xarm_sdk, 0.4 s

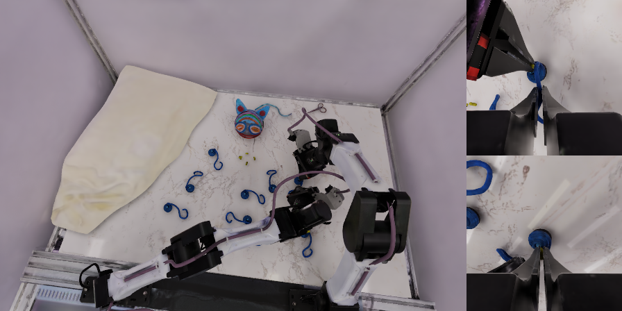R 391 -255 41, 13 30 -95, 56 -81 -18, 4. L 343 -249 39, 81 -37 -46, -58 -60 -55, 5. Camera 54 -30 864, 44 2 -90, 6 -100 1
right.set_servo_cartesian([391.0, -255.3, 41.0, -169.0, -15.6, 31.4])
right.set_gripper_position(40)
left.set_servo_cartesian([343.1, -249.3, 39.0, -129.6, -44.5, -84.5])
left.set_gripper_position(47)

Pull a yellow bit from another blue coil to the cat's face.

right.set_servo_cartesian([390.5, -255.3, 74.9, -169.0, -15.7, 31.5])
right.set_gripper_position(0)
left.set_servo_cartesian([343.0, -249.3, 38.9, -129.6, -44.4, -84.6])
left.set_gripper_position(0)
